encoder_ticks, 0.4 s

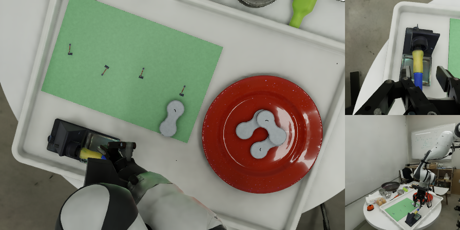R joints -8 33 13 -127 69 151 39, 519 116 99, 11 56 -82, 98 -18 1, 44. Camera 725 -34 855, -15 2 -99, 2 -100 -3
1954,2426,2193,598,2832,3768,2494,44

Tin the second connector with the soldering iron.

1953,2436,2202,596,2848,3782,2490,44
